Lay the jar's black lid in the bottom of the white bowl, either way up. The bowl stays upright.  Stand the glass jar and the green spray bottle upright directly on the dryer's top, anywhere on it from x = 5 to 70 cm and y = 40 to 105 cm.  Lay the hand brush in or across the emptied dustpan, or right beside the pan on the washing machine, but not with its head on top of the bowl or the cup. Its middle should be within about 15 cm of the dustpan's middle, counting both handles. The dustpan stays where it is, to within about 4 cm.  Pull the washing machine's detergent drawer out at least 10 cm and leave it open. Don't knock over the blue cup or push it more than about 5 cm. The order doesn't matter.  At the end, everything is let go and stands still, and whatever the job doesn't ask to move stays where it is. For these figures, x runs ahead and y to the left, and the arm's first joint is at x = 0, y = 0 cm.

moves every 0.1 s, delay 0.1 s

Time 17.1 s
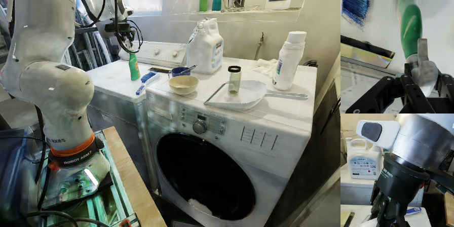C534 R428555535506592539402498519032e434475393

R491503499502500498490
R491503499502500498490
R491503499502499498490
R491503498
R494502497
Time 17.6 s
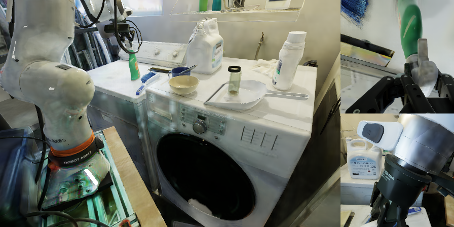C534 R427555536507591541402499519032e433475393

R497502495
R499501496
R499501496
R499501497
R500501498
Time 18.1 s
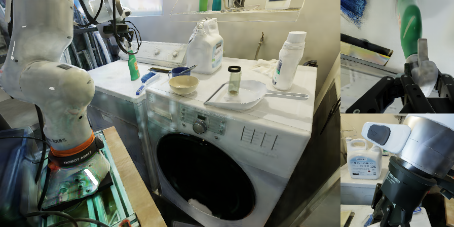C534 R426555536508591542402500518032e432475392

R500501498
hold
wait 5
R500501499500501500531
R500501499500501500531
R500501499500500500531
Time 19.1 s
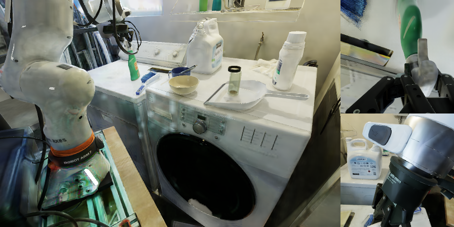C534 R426556535508591542402500519036e432474392

R500499500500500500522
R501497502500500500514
R501496502501500500505
R501496502
R501497502
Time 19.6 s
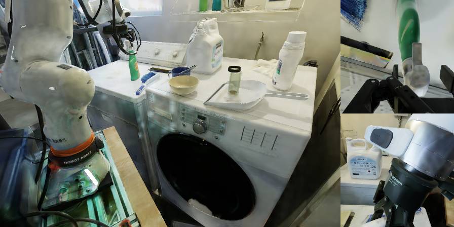C534 R426556535508591541402500519063e432474392

R501498502
R501499502
R501500502
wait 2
R499488496
R497476491
R498458480
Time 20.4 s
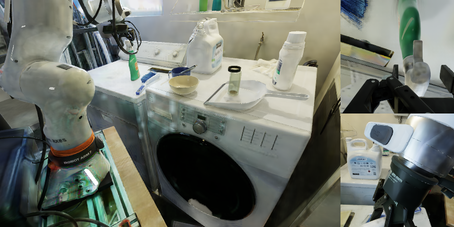C534 R426555535508590542402500519063e432473390

R499445468
R508454459497500500510
R518468453496501500510
R526484452495502500508
R521496463496500500500
